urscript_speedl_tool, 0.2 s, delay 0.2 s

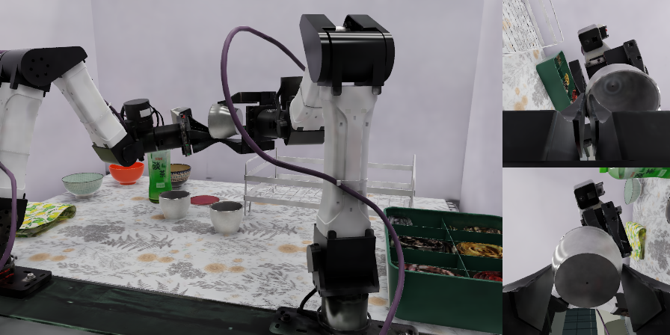R -55 118 947, -68 4 73, 0 100 -5, 77. L -71 154 970, 98 -13 16, -9 -96 -26, 4. Camera 374, 0 23 97, 100 0 0

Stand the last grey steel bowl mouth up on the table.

speedl(in_tool([0.003, 0.001, -0.002, -0.02, 0.00, 0.00]), a=5) # right
rq_move(0) # right
speedl(in_tool([0.005, 0.001, 0.000, 0.00, 0.00, 0.01]), a=5) # left
rq_move(255) # left
